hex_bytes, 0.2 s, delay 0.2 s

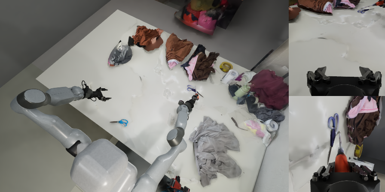R 501 1272 608, 63 45 64, 16 -88 46, 34. L -304 1147 571, 65 67 35, 47 0 -88, 88. Camera 1367, 0 90 43, 100 0 0

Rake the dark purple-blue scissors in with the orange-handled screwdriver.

8017DB812800800800FFF800800800800800800001
